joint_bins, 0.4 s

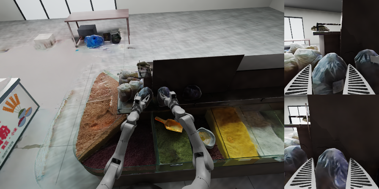R joints -3 -40 -21 -93 60 -48 -21, 846 -275 461, 96 9 -28, 10 -100 0, 98. L joints 7 -10 20 -82 -10 44 9, 847 -68 452, 94 -30 -17, -31 -95 0, 98. Camera -58 -26 1379, 70 -3 -71, -7 -100 -3

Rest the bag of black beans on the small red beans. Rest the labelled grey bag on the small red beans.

133 133 124 139 120 131 134 212 121 126 128 144 128 118 127 213
